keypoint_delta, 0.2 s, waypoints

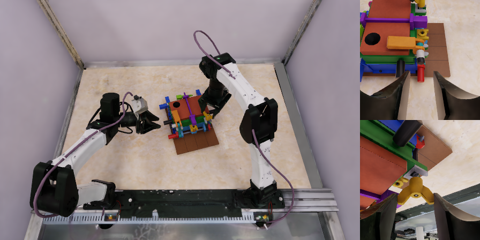R 99 798 487, 1 100 -7, 82 -5 -58, 49. L -115 766 428, 94 25 23, 25 -6 -97, 32. Camera 945, -3 87 49, 100 3 0

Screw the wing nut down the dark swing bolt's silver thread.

R502502500541498489455503521 L501499500500501495498502504
